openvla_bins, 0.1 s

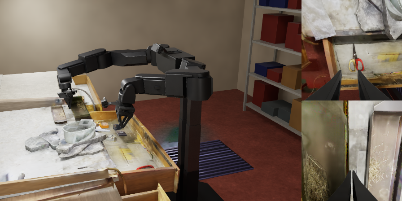R -458 36 1912, 13 97 18, -93 19 -33, 2. L -125 102 1468, -19 94 28, -28 -33 90, 27. Base. Camera 739, 0 -94 -34

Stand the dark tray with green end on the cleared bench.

127 131 128 127 129 129 0 128 128 128 128 128 128 73 128 128 128
